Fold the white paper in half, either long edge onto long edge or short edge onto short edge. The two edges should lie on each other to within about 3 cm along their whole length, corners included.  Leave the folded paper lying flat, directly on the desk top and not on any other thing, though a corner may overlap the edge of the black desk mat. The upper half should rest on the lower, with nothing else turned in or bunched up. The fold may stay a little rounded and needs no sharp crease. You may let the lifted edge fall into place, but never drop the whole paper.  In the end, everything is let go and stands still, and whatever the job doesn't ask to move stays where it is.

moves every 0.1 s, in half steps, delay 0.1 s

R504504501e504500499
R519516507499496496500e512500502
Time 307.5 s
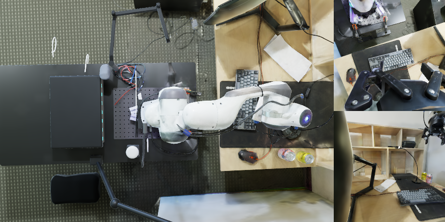C592 R625891257476595520532488594088e523818244

R543534514497490492500e527500504
R568558524496482486500e545502505
R592582535493472481500e562504509
R610602546492464477500e579508512
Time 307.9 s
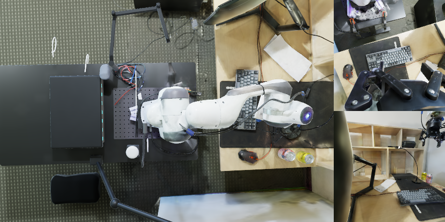C592 R633896260481596518526487596088e528819245

R620618559492456475500e591512517
R626630572492450471500e602518521
R628640586493446469500e609526524
R625648603495442466500e611532526
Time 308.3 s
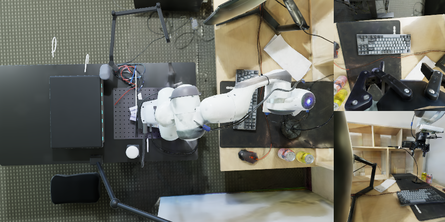C592 R651914271492599512503488599088e540821248

R617650618497438466500e614540529
R603650632499436466500e612546532
R589648644501434464500e608552534
R572642653505434465500e602558535
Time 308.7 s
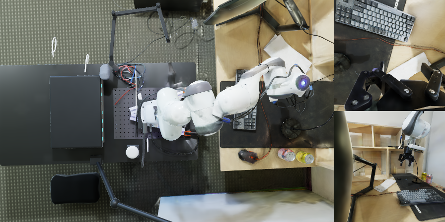C592 R667937291507599511471491595088e556827252

R554634656507436465500e596560536
R535622652509440466500e588562535
R522608646509444468500e578562533
R508592634510450470500e567558530
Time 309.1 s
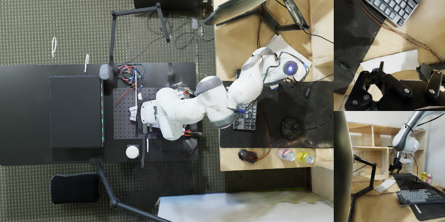C592 R673956315519596520443495582088e569835258

R500576619510456474500e557554528
R497560600509464476500e546548523
R496544578507472481500e535538517
R500528551506480487500e524526511
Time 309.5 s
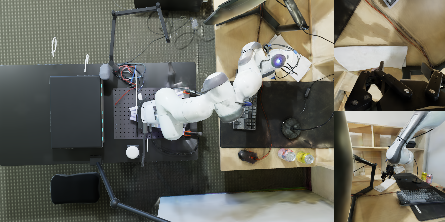C592 R672967332526592529428499570088e576842262

R504512528503486491500e515516504
R508502511501492496500
R509496505501494496500
R509494503
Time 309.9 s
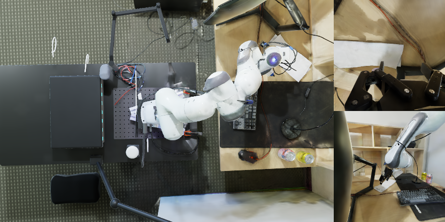C592 R671969335527591531425499567088e578844263

R509496503
R508496501
R506498501
R506500501
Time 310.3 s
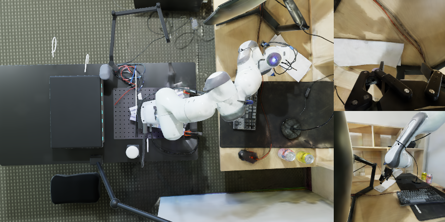C592 R672969336527591531424500565088e578844263

R504500501
hold
hold
hold
